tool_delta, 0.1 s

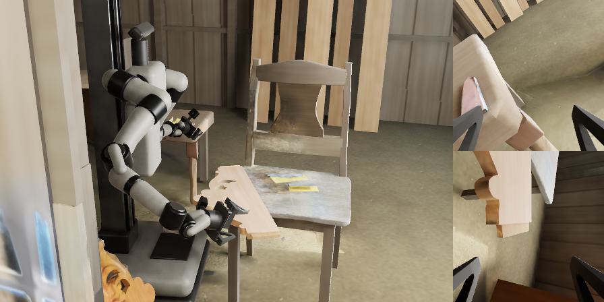R 36 748 1401, 75 40 53, 43 -90 7, 85. L -163 818 2587, 52 30 80, 69 41 -60, 84. Camera 827, 0 34 94, 100 0 0

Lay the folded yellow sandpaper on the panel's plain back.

R500500500500500500501 L489464501506491488501
